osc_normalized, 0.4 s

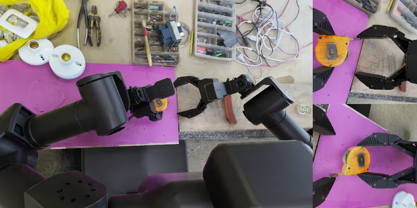R 267 -66 62, -14 63 -77, 97 24 2, 90. L 258 6 74, 12 -49 -86, -97 -25 2, 66. Camera 149 199 853, 13 -24 -96, -4 -97 24

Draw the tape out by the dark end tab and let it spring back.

[0.012, -0.039, 0.000, 0.000, 0.000, 0.000, -0.66, -0.002, 0.000, 0.000, 0.000, 0.000, 0.000, 0.54]
